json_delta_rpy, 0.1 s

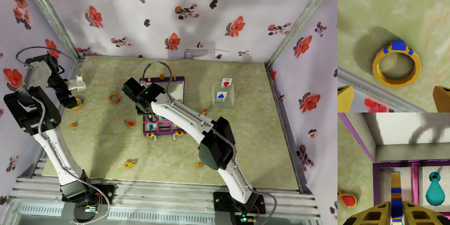R 350 83 113, 41 7 -91, 12 -99 -2, 10. L 413 491 48, -2 1 -100, -81 -58 1, 81. Camera -21 -15 784, 47 2 -88, 6 -100 1

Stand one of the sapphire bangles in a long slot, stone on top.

{"right": {"position": {"x": -0.5, "y": 1.4, "z": -2.0}, "grip": 0.05}}
